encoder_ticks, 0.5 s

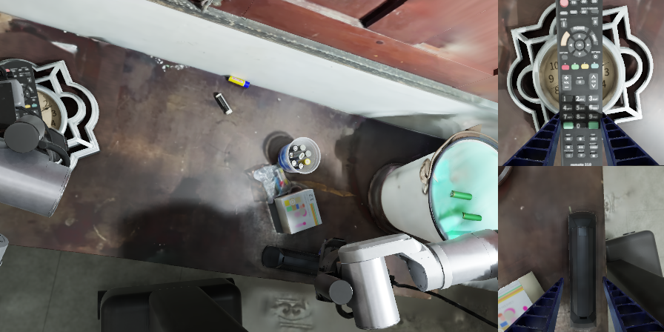R joints -66 -63 94 -141 -56 87 113, 143 -245 65, -9 -32 -94, -97 23 1, 55. L joints -22 43 -10 -102 35 88 56, 412 326 61, 32 6 -94, 19 -98 0, 50. Camera 297 200 866, 8 -34 -94, -3 -94 33
1296,1327,3120,447,1407,3038,3335,55,1801,2535,1930,890,2444,3051,2688,50

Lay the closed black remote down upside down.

1242,1246,3051,481,1303,2875,3059,68,1799,2565,2051,886,2621,3093,2729,9
